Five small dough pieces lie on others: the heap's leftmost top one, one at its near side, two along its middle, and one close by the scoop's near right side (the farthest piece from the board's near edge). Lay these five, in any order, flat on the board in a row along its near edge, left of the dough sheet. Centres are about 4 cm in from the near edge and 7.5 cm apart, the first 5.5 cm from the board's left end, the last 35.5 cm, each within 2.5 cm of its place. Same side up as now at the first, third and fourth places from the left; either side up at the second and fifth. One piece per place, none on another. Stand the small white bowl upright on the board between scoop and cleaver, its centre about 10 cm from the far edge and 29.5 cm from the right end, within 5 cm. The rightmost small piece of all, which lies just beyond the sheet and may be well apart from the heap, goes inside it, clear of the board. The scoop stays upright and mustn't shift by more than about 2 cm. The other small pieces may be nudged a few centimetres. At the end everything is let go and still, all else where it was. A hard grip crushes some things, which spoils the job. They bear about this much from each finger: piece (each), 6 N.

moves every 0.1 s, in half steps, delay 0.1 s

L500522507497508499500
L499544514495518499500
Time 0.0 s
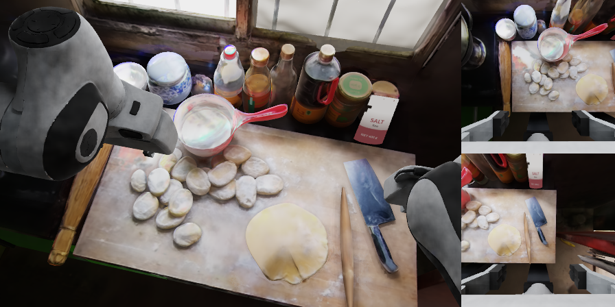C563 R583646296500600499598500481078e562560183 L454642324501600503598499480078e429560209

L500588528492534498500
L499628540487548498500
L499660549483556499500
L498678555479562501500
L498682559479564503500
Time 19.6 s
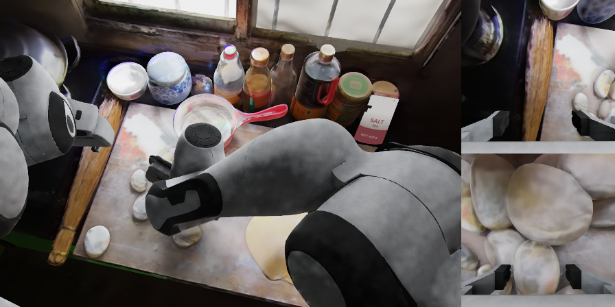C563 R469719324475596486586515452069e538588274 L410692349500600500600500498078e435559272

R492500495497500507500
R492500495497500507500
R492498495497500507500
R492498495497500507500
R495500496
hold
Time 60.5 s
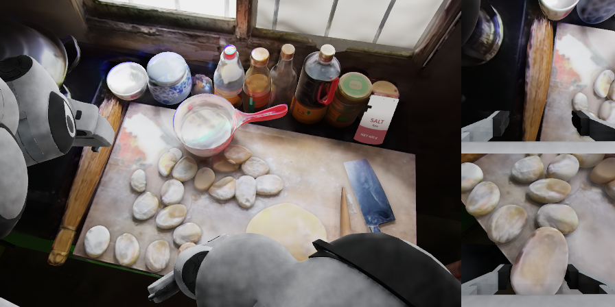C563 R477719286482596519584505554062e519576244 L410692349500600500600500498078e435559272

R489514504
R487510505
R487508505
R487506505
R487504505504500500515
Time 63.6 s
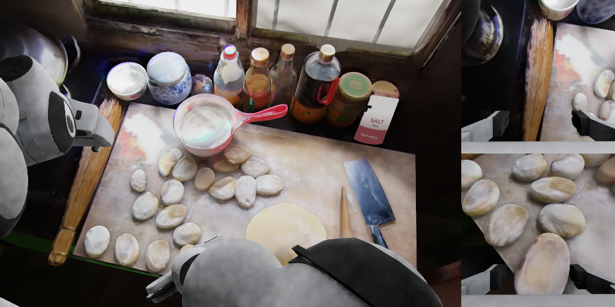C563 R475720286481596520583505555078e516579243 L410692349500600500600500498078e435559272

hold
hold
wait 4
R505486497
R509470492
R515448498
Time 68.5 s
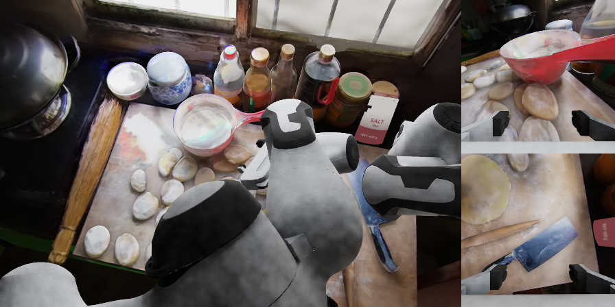C563 R588697328499600499537501593078e583562249 L511711355434569531553513584078e504595262

R500496496 L499494498
R500496496 L499494498
R500496496 L498496497
R500496496 L498496497
R500496496 L498496497
R500496496 L498496497
R500496496 L498496497
R500496496 L498496497
R500496496 L498496497
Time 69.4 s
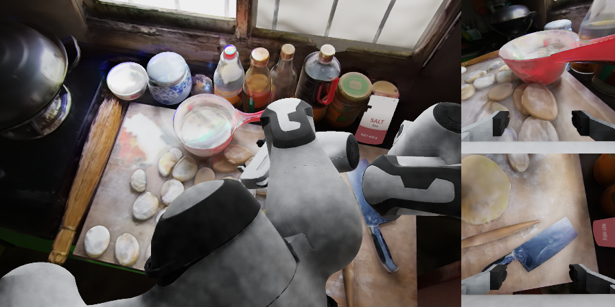C563 R588696328499600499536501593078e582562248 L511711355435569531553513584078e504594262

R500498496 L498498497
L496500498
L496500498
hold
hold
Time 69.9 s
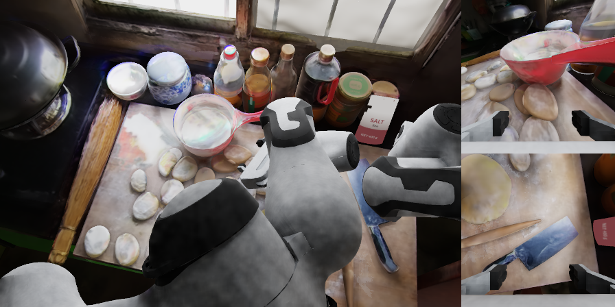C563 R588696327500600499536501593078e582561248 L511710355434569530553513584078e503594262

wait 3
L499506503
L496510505502498499500
L492516507
L491520508502496496500
L490524511504496495500
L489526513504496495500
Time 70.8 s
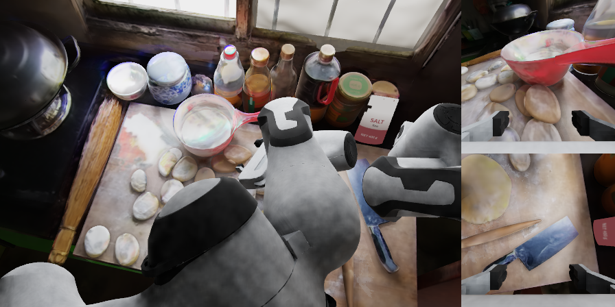C563 R588696327500600499536501593078e582561248 L509711355435570529552513584078e503594262

L489528513505496497500
L493526511
L495528510
L495532510
L496532509
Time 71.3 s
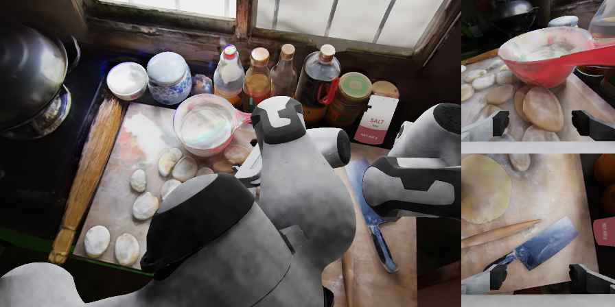C563 R588696327500600499536501593078e582561248 L507712356435570528551513585078e503594263

L493532511
L492532514
L494530513
L494532513
L493532511
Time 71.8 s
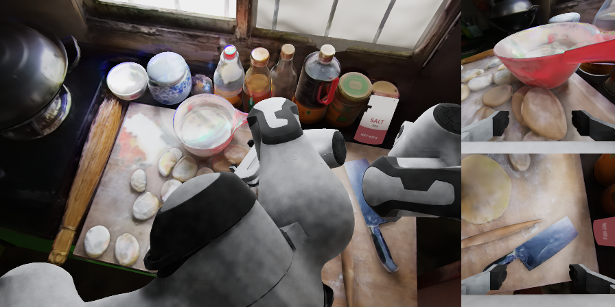C563 R588696327500600499536501593078e582561248 L505714357435570528551513585078e503595264

L495530510
L492530510
L490530506
L492528507
L497526507
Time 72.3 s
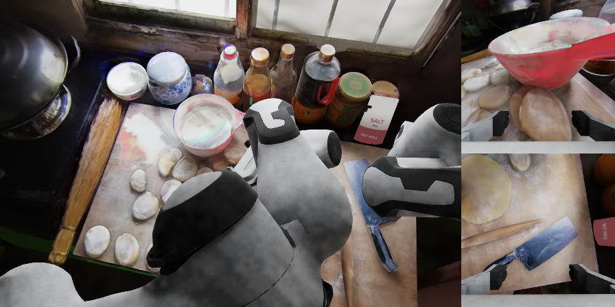C563 R588696327500600499536501593078e582561248 L504716357435570528551513585078e504596265

L500522507
L502520508
L502520508
L502520508
L501518506
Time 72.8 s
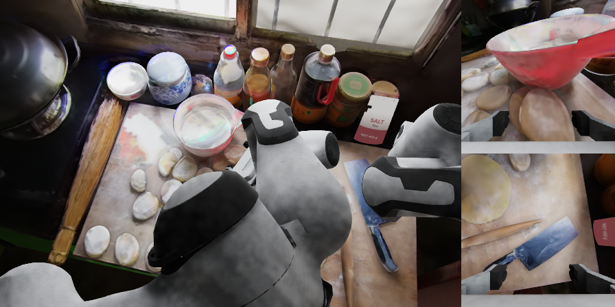C563 R588696327500600499536501593078e582561248 L503717357435571529551512585078e504597265

L503514505
L503508505
L506502506
L506496506
L505496504
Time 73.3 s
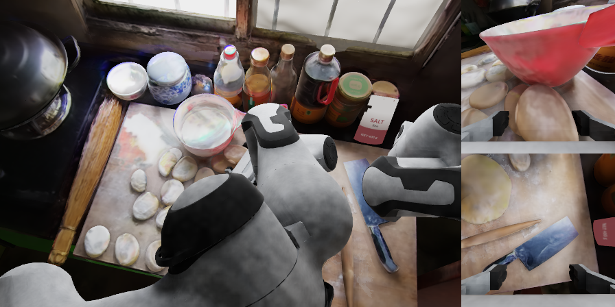C563 R588696327500600499536501593078e582562248 L503719357435570530551511586078e505599265

L503496501
hold
hold
hold
hold
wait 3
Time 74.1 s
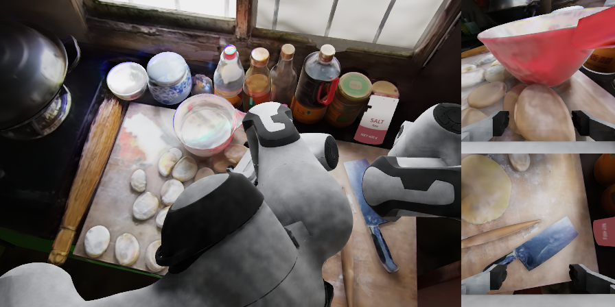C563 R588696327500600499537501593078e582562248 L504719358435570530551510586078e505599266

hold
hold
L500498500500500500489
L500498500500500500489
hold
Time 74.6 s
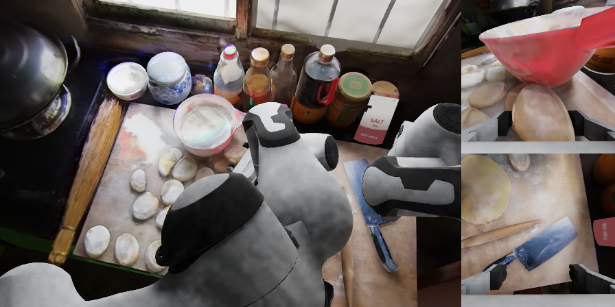C563 R588696327500600499537501593078e582562248 L503719358435570529550511586063e505599266

hold
hold
hold
L500498500500502500495
L500498500500502500495
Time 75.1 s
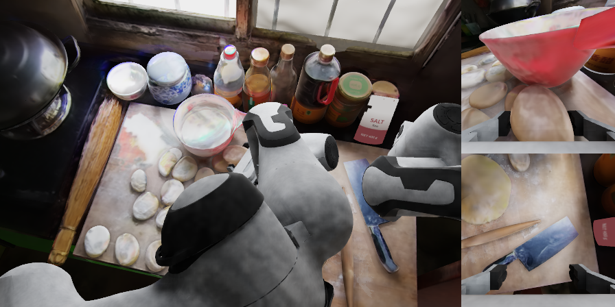C563 R588696327500600499537501593078e582562248 L503719358435570529550511586064e505599265

hold
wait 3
L504494491
L508488481
L513476471
L514464461
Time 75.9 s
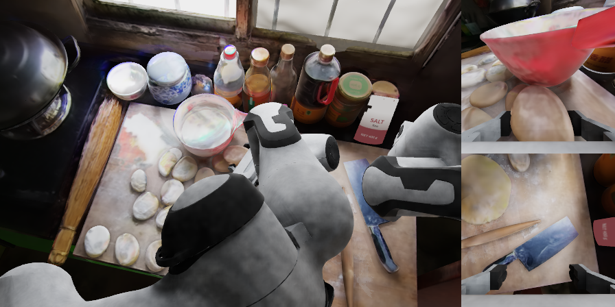C563 R588696327500600499537501593078e582562248 L505719357435570530551511585063e505598264

L508446432502492499500
L503430407503482498500
L486440364506464494500
L473458330510448489500
L459474308514438489500
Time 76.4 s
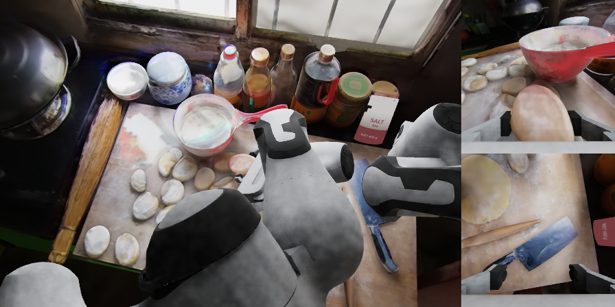C563 R588696327500600499537501593078e582562248 L507711342433571524541507591063e502590256

L452484300515432491500
L449488302516430492500
L450486304519430493500
L453490321519438496500
L456494333515446498500
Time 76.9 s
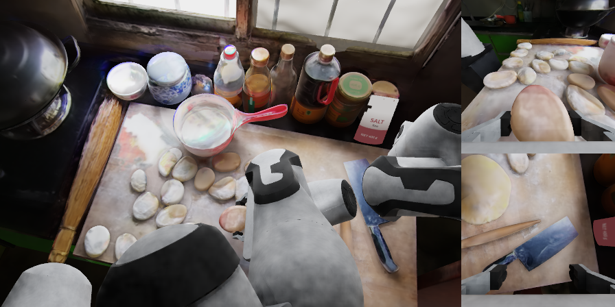C563 R588696327500600499537501593078e582562248 L501710306431572504501496600063e495579244

L463504364511464498500
L467514391506476499500
L477520427504486500500
L484522458503492498500
L490516480503494498500e498498508
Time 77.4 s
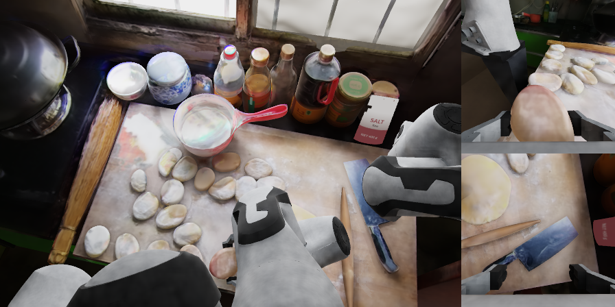C563 R588696327500600499537501593078e582562248 L497713287431572496487493599063e491575239

L493510492
L495506496
L495504499
L495504499
L495502499
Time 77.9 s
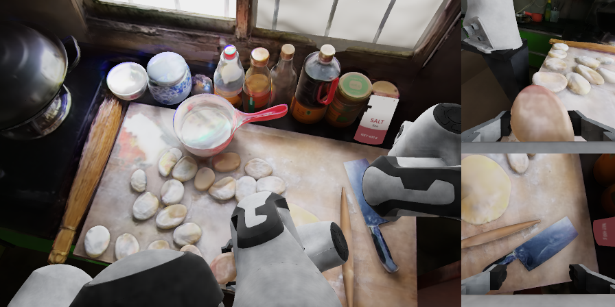C563 R588696327500600499537501593078e582562248 L497714286431573496485492599063e491575239

L495502499
hold
hold
L500496500
L500496500
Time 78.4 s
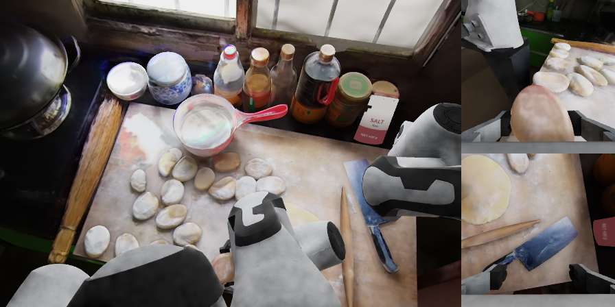C563 R588696327500600499537501593078e582562248 L496714285432573495484491598063e491575240

hold
hold
hold
hold
hold
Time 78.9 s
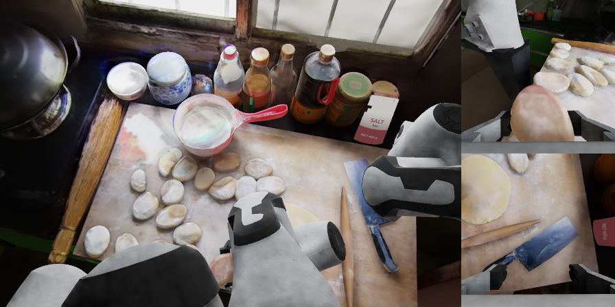C563 R588696327500600499537501593078e582562248 L496714285432573495484492598063e491574240

hold
L500506504
L500510504498500501500
L501516506
L502518508
L502524508498500504500
